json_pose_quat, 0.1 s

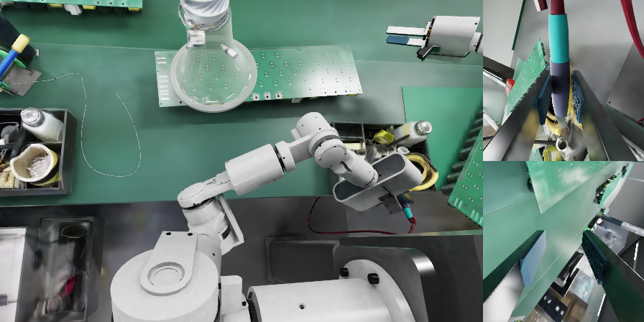R 615 -179 172, 44 75 -49, -5 57 82, 40. L 158 -134 149, -24 -81 -53, -32 59 -75, 20. Camera 94 369 809, 25 -16 -96, -5 -99 15
{"right": {"position": [0.615, -0.179, 0.172], "rotation": [0.212, 0.081, 0.860, 0.457], "gripper": 0.040}, "left": {"position": [0.158, -0.134, 0.149], "rotation": [0.183, 0.088, -0.872, 0.446], "gripper": 0.020}}

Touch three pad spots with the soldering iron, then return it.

{"right": {"rotation": [0.213, 0.081, 0.860, 0.457]}, "left": {"position": [0.156, -0.139, 0.144], "rotation": [0.186, 0.084, -0.873, 0.442], "gripper": 0.000}}
